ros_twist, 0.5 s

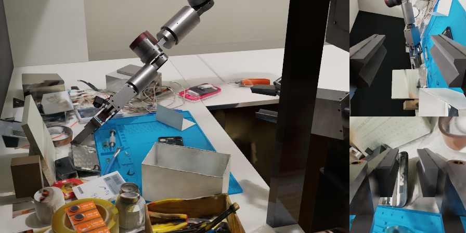R 713 -136 24, 75 55 -37, 24 -75 -62, 19. L 324 104 190, 48 -86 -16, -23 5 -97, 48. Camera 717 917 561, -22 -88 -42, -97 24 0

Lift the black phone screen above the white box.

right_twist: {linear: {x: 0.003, y: 0.000, z: 0.001}, angular: {x: 0.00, y: 0.00, z: 0.00}}
right_gripper: {position: 0.019}
left_twist: {linear: {x: 0.000, y: 0.000, z: 0.000}, angular: {x: 0.00, y: 0.00, z: 0.00}}
left_gripper: {position: 0.050}
